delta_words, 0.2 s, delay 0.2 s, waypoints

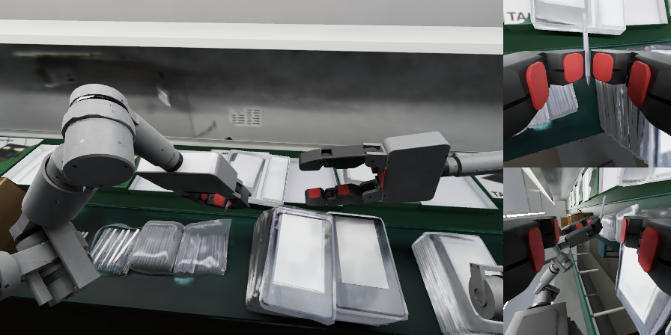R 142 436 433, -96 26 12, 26 97 -3, 106. L -67 540 446, 28 88 39, 94 -17 -29, 2. Base. Head 0 42. Camera 715, 0 67 74, 100 0 0

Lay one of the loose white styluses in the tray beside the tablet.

R right 0 tipaway 0 L up 1 away 1 tipaway 0 close 2 B517490501 E500498
